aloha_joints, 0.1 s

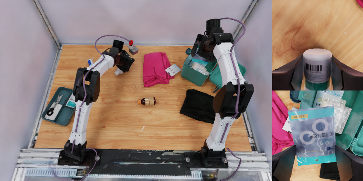R joints 2 114 117 -59 5 21, 480 -296 214, 55 -8 -83, -32 -94 -13, 71. L joints -17 140 113 -26 14 27, 555 107 21, 48 -41 -78, -73 -68 -9, 44. Camera -170 18 979, 50 2 -87, 2 -100 -1
[-0.296, 2.447, 1.978, -0.453, 0.252, 0.470, 0.51, 0.029, 1.985, 2.037, -1.022, 0.092, 0.368, 0.82]

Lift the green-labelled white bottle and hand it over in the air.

[-0.296, 2.447, 1.977, -0.452, 0.252, 0.471, 0.00, 0.012, 2.148, 2.296, -1.166, 0.220, 0.554, 0.34]
